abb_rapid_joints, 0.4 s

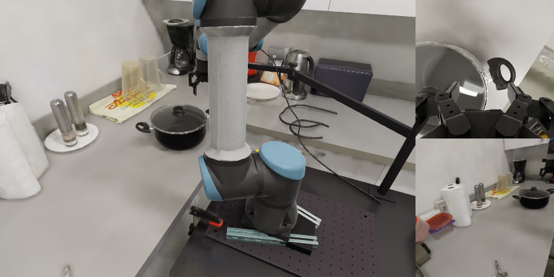R joints -238 -77 106 -121 -89 5, 392 406 201, 2 4 -100, 45 -89 -3, 70. Camera -521 -38 675, 74 35 -58, 43 -91 0
MoveAbsJ [-238.4,-77.1,106.4,-121.4,-88.6,4.6], vmax, fine, tool0;
g_MoveTo 69.9;

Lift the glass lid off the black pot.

MoveAbsJ [-224.9,-78.4,98.4,-110.1,-89.8,12.5], vmax, fine, tool0;
g_MoveTo 69.7;
